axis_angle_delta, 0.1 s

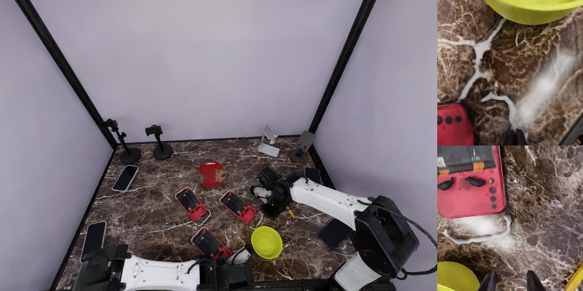R 263 -230 64, 8 8 -99, 63 -77 -1, 29. L 79 -77 15, 29 -35 -89, -77 -64 0, 5. Camera -63 -41 826, 68 0 -73, -3 -100 -3

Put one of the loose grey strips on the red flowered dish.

right gripper: 2.9
left position: 1.3 0.4 4.9; rotation: 0.89 -0.38 -0.24 0.5; gripper: 0.0
